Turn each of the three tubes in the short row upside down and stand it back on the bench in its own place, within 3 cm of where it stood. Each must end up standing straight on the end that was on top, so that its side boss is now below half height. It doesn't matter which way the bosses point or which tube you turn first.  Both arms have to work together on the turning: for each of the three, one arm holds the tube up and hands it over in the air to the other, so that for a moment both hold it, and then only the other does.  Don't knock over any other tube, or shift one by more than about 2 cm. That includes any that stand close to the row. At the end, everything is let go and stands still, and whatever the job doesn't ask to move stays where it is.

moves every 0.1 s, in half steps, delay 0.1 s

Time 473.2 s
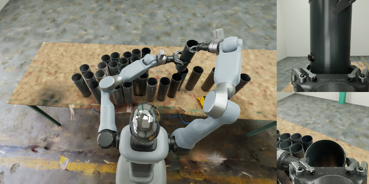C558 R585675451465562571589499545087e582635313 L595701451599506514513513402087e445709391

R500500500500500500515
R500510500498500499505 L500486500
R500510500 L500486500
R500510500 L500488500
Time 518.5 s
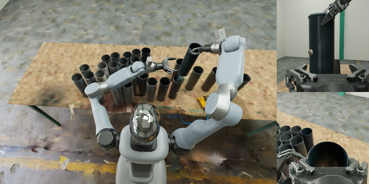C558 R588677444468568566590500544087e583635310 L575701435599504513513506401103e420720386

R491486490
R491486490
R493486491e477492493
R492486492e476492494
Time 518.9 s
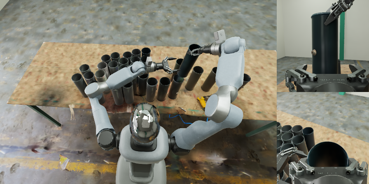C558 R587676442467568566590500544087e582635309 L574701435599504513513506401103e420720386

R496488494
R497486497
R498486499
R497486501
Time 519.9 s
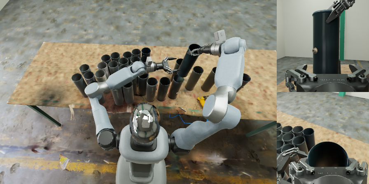C558 R586675442468567567590499544087e580634308 L574701435599504513513506401103e422720386

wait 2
L528502510
L557504519497500501500
L557508515
L554504516
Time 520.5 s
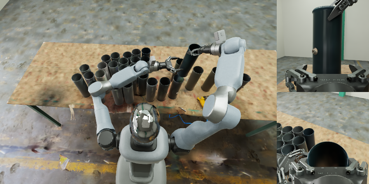C558 R586675442468567567590499544087e580634308 L584702438599504513513505401103e430719389

L562504517
L558502507
L543502511
Re489498506 L542500513
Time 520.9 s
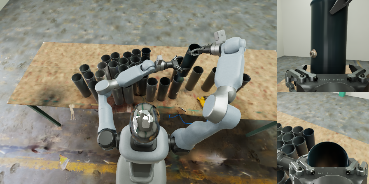C558 R586675442468567567590499544087e579634308 L594702440599504513513504401103e438718391

Re489498506 L529502503500500500460
L508502501500500500460
R499504502 L498500504500498500460
L498500504500500500460
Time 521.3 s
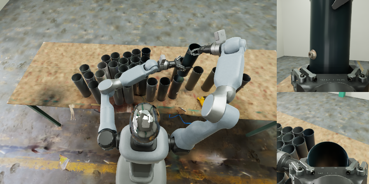C558 R586674442468567567590499544087e578634308 L598702440599504513513504401088e443718391

L499500502500500500460
L499500502500500500460
R501502498500498500517
R501502498500498500517
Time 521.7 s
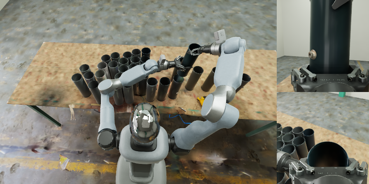C558 R586674442467567567589499545093e578634308 L597703440599505513513504401088e442718391

R500502500500500500515
R503506499498500499505 L499488497
R503506499 L500486496
L502488496
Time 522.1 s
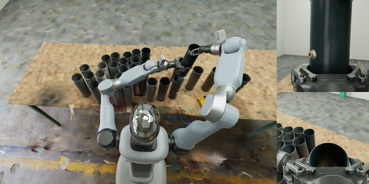C558 R586674442467567567589499545103e578634308 L597703441599505513513504401088e442718391

L502492496
R510486480 L502496496
R520468463 L502498496
R526448454 L502486496503500499490
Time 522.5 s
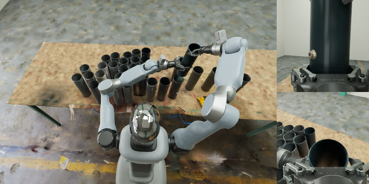C558 R588672438467568566589499545103e579634307 L597703441599504513513504401088e442718391

R526450454 L502478496504500500490
R523456460 L501474498
R514472476 L500486500504500502490e498478499
R510476480 L501492503508500501490e498476499
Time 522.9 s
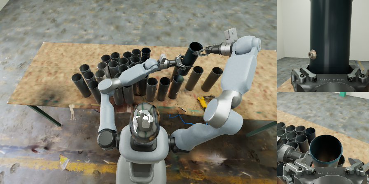C558 R592665430467567566589499545103e579633302 L598698439599504513513507401088e443715391

R512480477 L498494504510500502490
R513476479 L498496506509498504490
R510480482 L498496506508498501490
R508484486 L498498506506498500490
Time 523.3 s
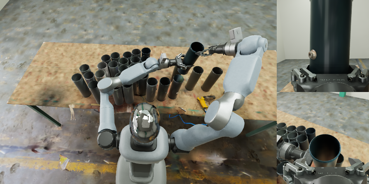C558 R594661426467567566589499545103e579633300 L598696439599503513513514402088e443712391

R507486488 L498502506506500502490
R506488492 L498500504
R504488491 L498498506504498502490
R504490491 L500500506
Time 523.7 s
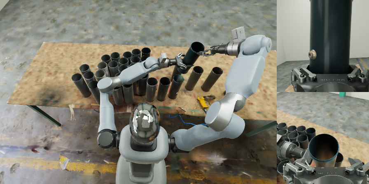C558 R595660424467567566589499545103e580633299 L598695440599504513512517402088e443711391

R506488492 L500500504504500502490
R505490493 L498502504504500502490
R504494495 L498504506536498506490e495470496
R502496496 L498504506569500511490e494456493
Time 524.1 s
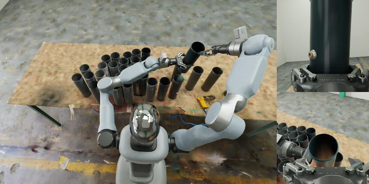C558 R596658423467567566589499545103e580633298 L598694439599504513511537408088e442707390

L498504504590502513490
L497504507602500514490
L497506512604498515490
L497502507604500515490
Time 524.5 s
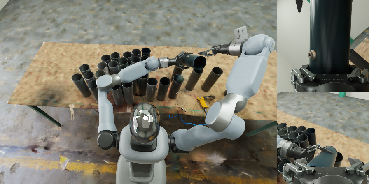C558 R596658423467567566589499545103e580633298 L598695440599503514504587451088e442698389

L497502507603500517490
L495502511602500514490
L497496512605500513490e505476493
L496498514605498513490e505480493
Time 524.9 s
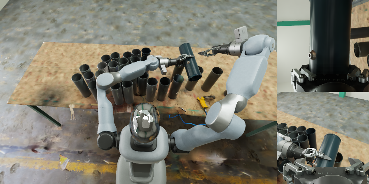C558 R596658423467567567589499545103e580633298 L598695439599504515491592539088e444688386

L496492514604500511490
L496494509605500513490
L495494511603500513490
L496492509601502512490e506474490
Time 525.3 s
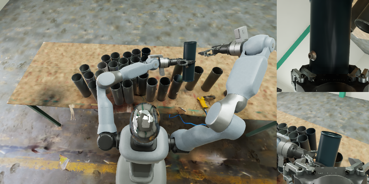C558 R596658423467567567589499545103e580634298 L598695439599503515485536592088e446682383

L496494509585500509490e505486493
L495490511571500506490
L496492509540500504490
L497492507510500498490
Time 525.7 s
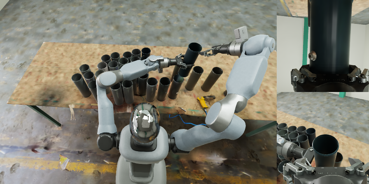C558 R596658423467567567589499545103e580634298 L598695439599503514486497599088e447679382

L494490510
L493492512
L493492512
L495492511
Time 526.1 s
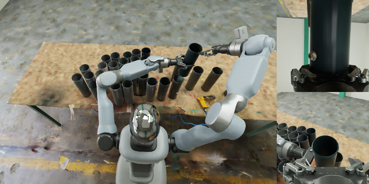C558 R596658423467567567589499545103e580634298 L598695439599502514486496599088e447678382

L496494509
L498496506
L498498504
hold
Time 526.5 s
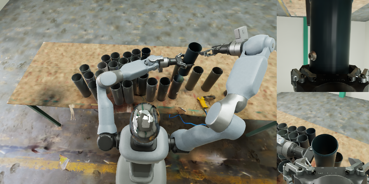C558 R596658423467567567589499545103e580633299 L598694440599501515485496599088e447678382

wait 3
R486512524
R472524547
R463536554
R468544552
R470548550501500498500 Le491516507
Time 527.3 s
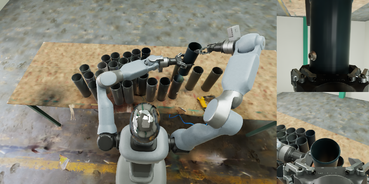C558 R590664434468566568590498544103e578633304 L598694440599501515485496599088e447679382

R472550547 Le490520509
R472548540
R478546538
R484530522498498499460
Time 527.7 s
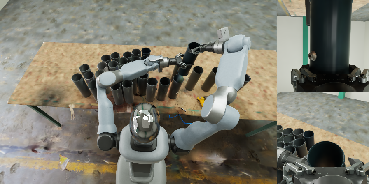C558 R586671442468566568590498544103e578633307 L598694440599500515485496599088e446681383

R492514508498498499460
R497502503498500499460
R498502504500500500460
R498504504500500500460
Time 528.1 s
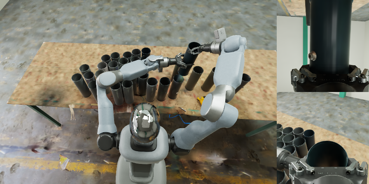C558 R585672442468567567589498545087e578633309 L598694440599500515485496599088e446681383

R499504502500500500460
L501500498500500500516
L501500498500500500516
L501502498499500502514
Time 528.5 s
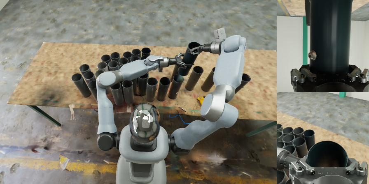C558 R585674442468568566589498545087e578634309 L598692440599499515485496599100e446681383

R497490501 L499516502498498504505
R497488501 L499512502e496510505
R498490499 L499508497e496510505
R498492499 L500504500
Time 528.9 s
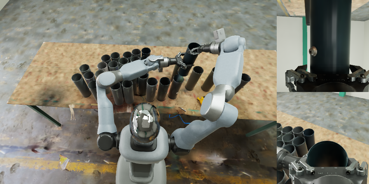C558 R585674442468567567589498545087e578634309 L598693440599500515485496599102e444681383

R498496499 L472502495
L441502491
L435500495
L441502486
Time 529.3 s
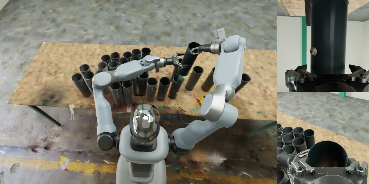C558 R585673442468567567589498545087e578634309 L588693440599500516484496599102e437681381

L439502481
L430500486
L458502487e456510490
R515506515 L458500487e457512489
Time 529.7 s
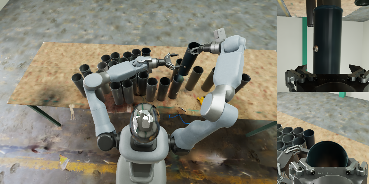C558 R585673442468567567589498545087e578634310 L576693438599501516484496599102e425680377

R529512529 L443500485
R542518539497502501490 L426498491
R528512527 L456502490
R524512530 L488504493
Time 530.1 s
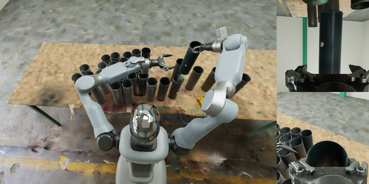C558 R590675448467567567589499545087e581636316 L564693437599500516484496599102e416682374

R524516536498504499490 L503504493
R516542535494512498490
R504558528493516497490
R493574517491520496490
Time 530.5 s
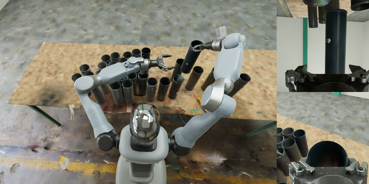C558 R593683456474569568593499536087e579636321 L565693436599501516484496599102e415682374

R497582512490524498490
R498568506492520499490
R502566501496524498490
R507572499498530499490
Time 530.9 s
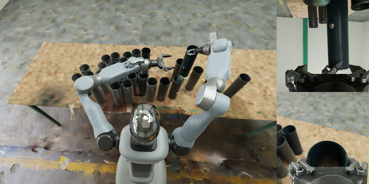C558 R593694458485571569598499522087e576635321 L565693435599501516484496599102e415682374

R504560491496520498490e512498481
R508560492496520498490e527500481
R505560498499528502490
R495550496498518499490
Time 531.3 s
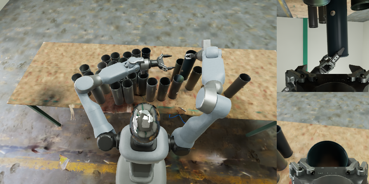C558 R594707458499571570600500501087e576635318 L565693435599501516484496599102e415682374

R500558494497518497490e521504496
R512568498498528499490e546510500
R498558495497518501490
R494556498498516499490
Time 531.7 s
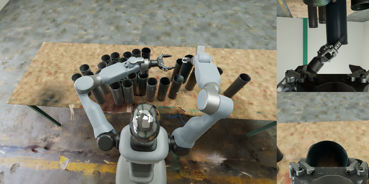C558 R595717458509572569599499488087e583638318 L565693435599501516484496599102e415682374

R506566500500524500490e662564507
R494572498498520504490e643574521
R486572498499510502490
R491570501500508500490
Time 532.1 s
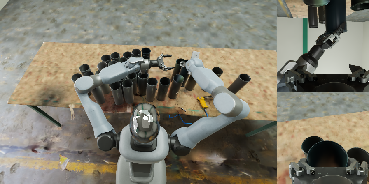C558 R596729458519571567596500472087e603647321 L565693435599501516484496599102e415682374

R502572496497508497490e538538533
R499548497e543540522
R496538500
R497534503
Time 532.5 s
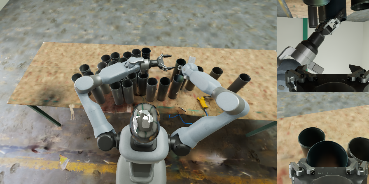C558 R597740458522572566595499468087e610653326 L565693435599501516484496599103e415682374

R501538498e540540514
R501532498e549548512
R498526499
R495518502
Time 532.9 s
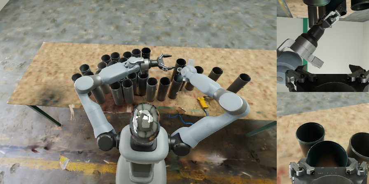C558 R597746458522572565595499469087e616660328 L565693435599501516484496599103e415682374

R499514502e526530506
R499514502e534538508
R498516499
R498514499
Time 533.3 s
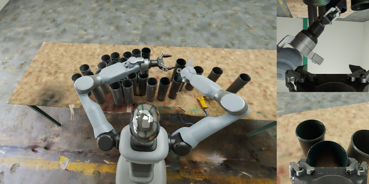C558 R597749458522572565595499469087e619664329 L565693435599501516484496599103e415682374

R500512500
R499508502e522530505
R500504500e522528505
hold
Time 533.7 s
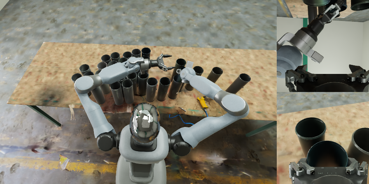C558 R597750458522572565595499468087e621667330 L565693435599501516484496599103e415682374

hold
hold
hold
hold
